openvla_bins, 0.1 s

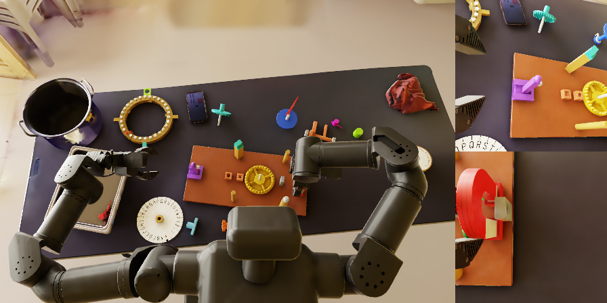R 268 144 1343, 4 39 92, -13 92 -38, 27. L -266 43 1256, 46 1 89, 1 100 -2, 59. Camera 1351, -2 -39 -92

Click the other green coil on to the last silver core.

128 128 129 128 128 128 100 128 128 128 128 128 128 141
